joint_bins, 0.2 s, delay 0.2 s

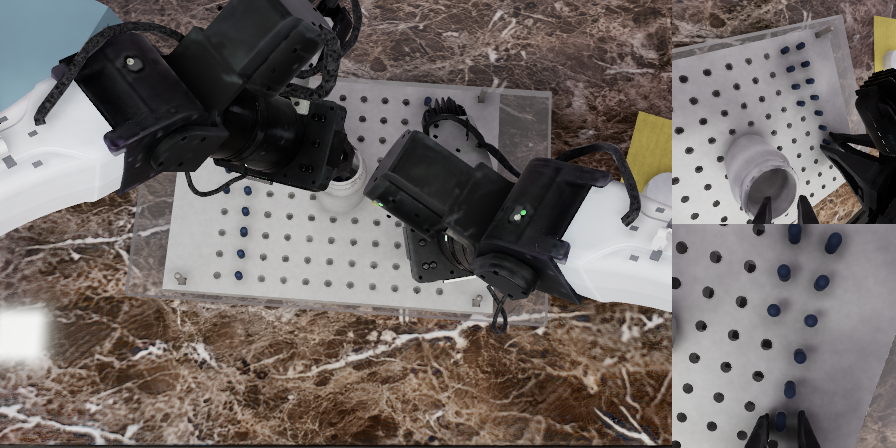R joints 62 104 68 -39 13 47, 230 -94 49, 31 11 -94, 18 -98 -5, 17. L joints -51 110 89 -40 13 -36, 271 5 129, 12 -51 -85, -35 -83 44, 16. Camera 0 -4 875, 27 1 -96, 0 -100 -1

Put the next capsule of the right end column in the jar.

128 126 128 128 127 128 3 128 119 124 127 120 130 35
